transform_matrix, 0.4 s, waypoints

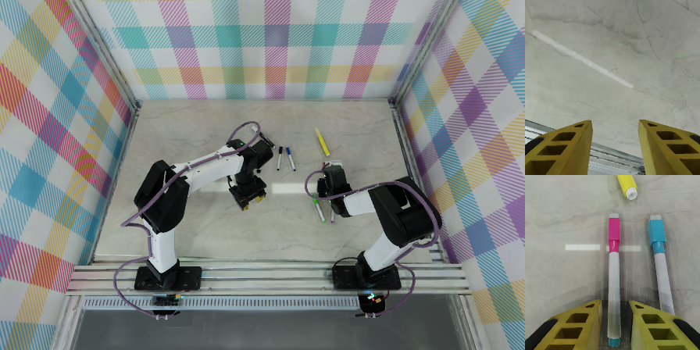R 337 -226 14, 71 0 -71, 0 -100 1, 19. L 226 48 81, -17 -10 -98, 56 -83 -1, 36. Camera -169 1 952, 50 1 -87, 0 -100 -1
right matrix: 0.708 0.003 0.706 0.337 0.006 -1.000 -0.003 -0.226 0.706 0.007 -0.708 0.014; gripper: 0.019
left matrix: 0.814 0.556 -0.166 0.226 0.547 -0.831 -0.100 0.048 -0.194 -0.010 -0.981 0.081; gripper: 0.036

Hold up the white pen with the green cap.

right matrix: 0.706 0.003 0.708 0.337 0.006 -1.000 -0.002 -0.225 0.708 0.006 -0.706 0.027
left matrix: 0.814 0.556 -0.166 0.216 0.547 -0.831 -0.100 0.041 -0.194 -0.010 -0.981 0.087; gripper: 0.044
